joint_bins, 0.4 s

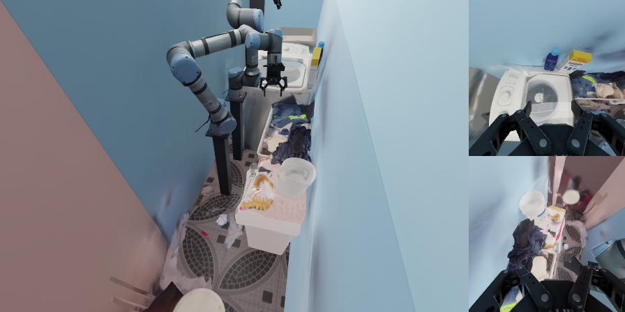R joints -53 -65 -110 -107 66 116, 352 -266 1105, 10 -43 -90, -97 -24 1, 87. L joints -1 -82 -65 -124 62 90, 266 589 1343, 47 -2 -88, -2 -100 1, 88. Camera 440 -1329 1738, -20 66 -73, 97 26 -4

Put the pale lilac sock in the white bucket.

79 102 125 148 132 152 255 128 128 128 128 128 128 255
